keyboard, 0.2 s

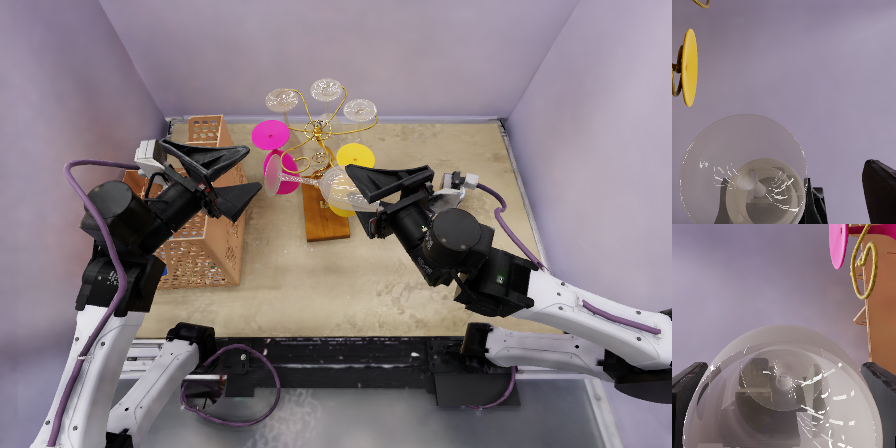R 36 450 322, -44 3 90, 7 100 0, 69. L -146 444 346, 59 0 80, -1 -100 0, 87. Camera 859, 0 88 48, 100 0 0

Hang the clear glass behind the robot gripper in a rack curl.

R> a2 f2 s2 x15 L> d2
